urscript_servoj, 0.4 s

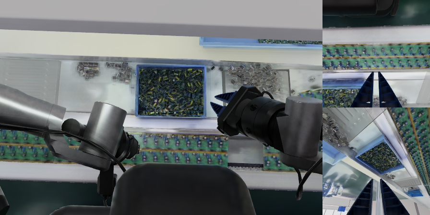R joints -79 -87 98 -137 137 -32 -52, 327 -129 184, 36 42 -83, -82 57 -6, 14. L joints -77 51 -94 -132 -118 -72 -14, 214 113 97, -1 0 -100, 0 100 0, 9. Camera 128 -6 1125, 19 1 -98, 4 -100 0
servoj([-1.3747, -1.5128, 1.7165, -2.3845, 2.3874, -0.5634, -0.9106]) # right
rq_move(220) # right
servoj([-1.3466, 0.8854, -1.6319, -2.3023, -2.0676, -1.2515, -0.2425]) # left
rq_move(233) # left

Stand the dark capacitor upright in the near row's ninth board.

rq_move(222) # right
servoj([-1.4220, 1.0520, -1.6460, -2.3554, -1.9794, -1.1890, -0.1421]) # left
